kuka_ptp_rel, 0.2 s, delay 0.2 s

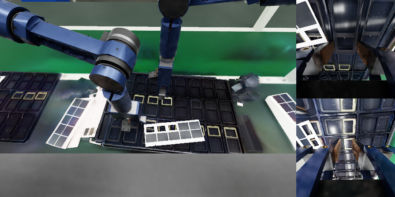R joints -162 -74 76 -70 82 -5, 346 -50 109, 0 0 -100, 99 -16 0, 25. L joints -19 75 -102 86 -76 -99, 248 68 61, 19 -2 -98, 11 99 1, 48. Torso joints 84. Base. Head 0 57. Camera 22 2 570, 55 1 -84, 0 -100 -1

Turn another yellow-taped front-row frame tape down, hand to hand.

R: PTP_REL {A1 -0.83, A2 -0.13, A3 0.01, A4 -0.72, A5 -0.45, A6 0.00}
R: GRIP(26.1)
L: PTP_REL {A1 0.11, A2 0.09, A3 0.02, A4 0.14, A5 0.00, A6 -0.14}
L: GRIP(62.9)
